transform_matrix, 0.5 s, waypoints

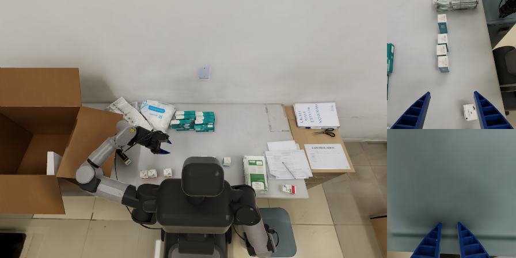R -94 -437 -193, 10 -18 -98, -99 -4 -9, 19. L 311 156 385, -3 -67 -74, -100 6 -1, 55. Camera -138 -5 1429, 48 1 -88, 1 -100 -1
right matrix: 0.025 -0.995 0.101 -0.094 -0.984 -0.043 -0.175 -0.437 0.178 -0.095 -0.979 -0.193; gripper: 0.019
left matrix: -0.048 -0.998 -0.033 0.311 -0.743 0.058 -0.667 0.156 0.668 -0.008 -0.744 0.385; gripper: 0.055

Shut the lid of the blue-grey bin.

right matrix: 0.026 -0.995 0.101 -0.095 -0.984 -0.043 -0.175 -0.438 0.179 -0.094 -0.979 -0.198; gripper: 0.020
left gripper: 0.056
